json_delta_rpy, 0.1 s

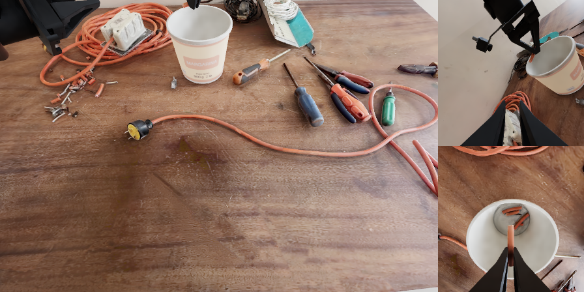R 644 72 155, 8 7 -99, 72 -69 1, 6. L 576 231 188, 73 -68 -11, -54 -45 -71, 16. Base. Camera 219 26 340, 50 -1 -87, 0 -100 0

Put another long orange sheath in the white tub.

{"right": {"position": {"x": 1.2, "y": -1.2, "z": -14.5}, "rotation": {"roll": -0.1, "pitch": 0.2, "yaw": -0.2}, "grip": 0.00}, "left": {"position": {"x": -4.2, "y": 7.1, "z": -5.5}, "rotation": {"roll": -0.5, "pitch": 3.5, "yaw": 2.6}, "grip": 0.18}}
